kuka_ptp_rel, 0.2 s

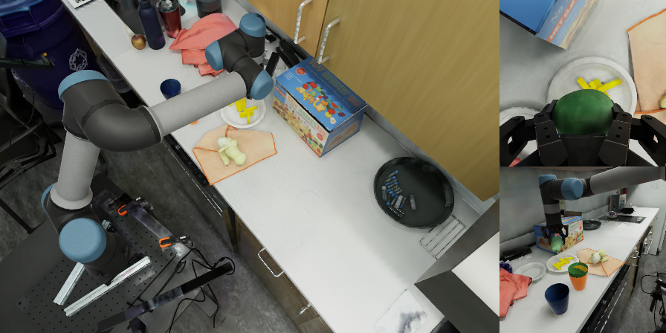R joints -192 -56 66 -100 -90 57, 736 -18 114, 0 0 -100, -93 -37 0, 55. Camera 106 -534 1120, 34 29 -89, 64 -76 0

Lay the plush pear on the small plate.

PTP_REL {A1 3.16, A2 2.15, A3 -1.91, A4 -0.46, A5 0.02, A6 0.08}
GRIP(15.0)
